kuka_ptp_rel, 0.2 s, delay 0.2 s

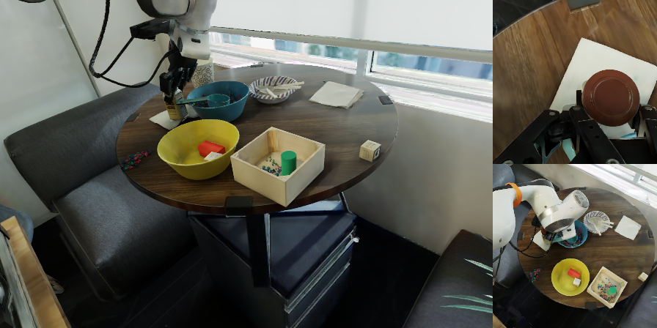R joints 13 24 -12 -103 33 110 52, 584 126 76, -23 45 -87, 92 38 -4, 42. Camera 230 -574 386, 51 61 -61, 71 -70 -12

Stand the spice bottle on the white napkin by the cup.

PTP_REL {A1 0.05, A2 0.18, A3 -0.14, A4 0.19, A5 0.30, A6 -0.27, A7 -0.29}
GRIP(2.4)
